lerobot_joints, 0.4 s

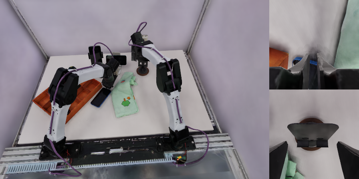R joints 19 130 118 -40 24 21, 546 -173 123, 65 -19 -73, -19 -98 8, 86. L joints -35 128 96 -39 -14 -6, 405 68 18, 39 2 -92, -41 -89 -19, 11. Camera -203 -71 835, 57 -4 -82, -7 -100 0
{"right_j1.pos": 18.9, "right_j2.pos": 130.3, "right_j3.pos": 117.6, "right_j4.pos": -40.0, "right_j5.pos": 23.6, "right_j6.pos": 20.8, "right_grip.pos": 100, "left_j1.pos": -35.1, "left_j2.pos": 127.8, "left_j3.pos": 96.5, "left_j4.pos": -39.3, "left_j5.pos": -14.4, "left_j6.pos": -6.0, "left_grip.pos": 13}

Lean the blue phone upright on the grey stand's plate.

{"right_j1.pos": 16.1, "right_j2.pos": 98.1, "right_j3.pos": 87.8, "right_j4.pos": -35.9, "right_j5.pos": 13.7, "right_j6.pos": 13.1, "right_grip.pos": 100, "left_j1.pos": -34.1, "left_j2.pos": 122.2, "left_j3.pos": 84.5, "left_j4.pos": -38.0, "left_j5.pos": -16.6, "left_j6.pos": -12.8, "left_grip.pos": 12}
